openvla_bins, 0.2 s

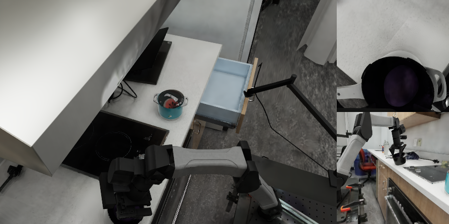R -95 290 808, -43 69 58, -29 -72 63, 65. Camera 883, 0 -66 -75

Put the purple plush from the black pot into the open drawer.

124 128 127 128 139 140 249
